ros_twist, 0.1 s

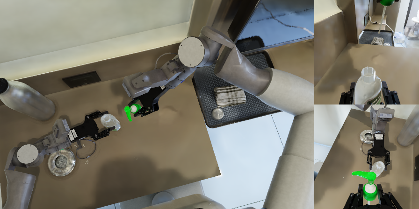R 355 9 322, -19 68 -71, 96 26 -1, 27. L 373 116 172, 20 -95 -22, -98 -21 1, 52. Camera 169 -10 1022, 25 -6 -97, -24 -97 0

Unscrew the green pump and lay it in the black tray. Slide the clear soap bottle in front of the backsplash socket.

right_twist: {linear: {x: -0.010, y: -0.126, z: -0.060}, angular: {x: -0.64, y: -0.17, z: -0.07}}
right_gripper: {position: 0.000}
left_twist: {linear: {x: 0.106, y: 0.043, z: 0.004}, angular: {x: 0.01, y: -0.03, z: 0.74}}
left_gripper: {position: 0.011}
